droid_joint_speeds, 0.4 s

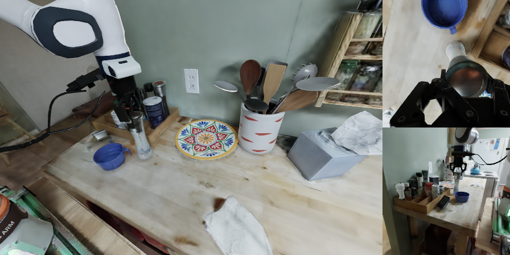R joints -21 -19 7 -152 5 133 47, 389 -88 168, -1 2 -100, 90 43 0, 61. Camera 104 -494 448, 68 43 -59, 48 -87 -8

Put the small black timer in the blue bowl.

[0.00, 0.00, 0.00, 0.00, 0.00, 0.01, -0.01, 0.00]
